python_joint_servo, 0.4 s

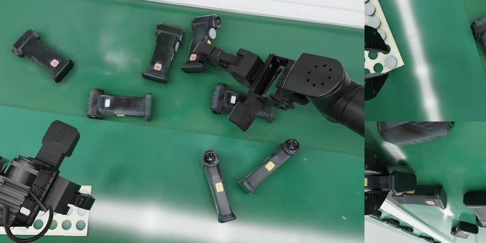R joints -68 -33 105 -69 34 -12 -4, 562 14 26, 45 72 -52, 6 56 83, 28. L joints 78 92 46 -146 131 37 65, 175 236 56, 0 0 -100, -27 -96 0, 36. Camera 157 6 810, 27 4 -96, 14 -99 0
right.servo_j([-1.179, -0.581, 1.834, -1.205, 0.594, -0.212, -0.065])
right.gripper.move(0.028)
left.servo_j([1.362, 1.602, 0.809, -2.555, 2.293, 0.653, 1.129])
left.gripper.move(0.036)

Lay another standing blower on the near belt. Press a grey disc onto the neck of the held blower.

right.servo_j([-1.179, -0.584, 1.831, -1.204, 0.592, -0.212, -0.064])
right.gripper.move(0.000)
left.gripper.move(0.037)
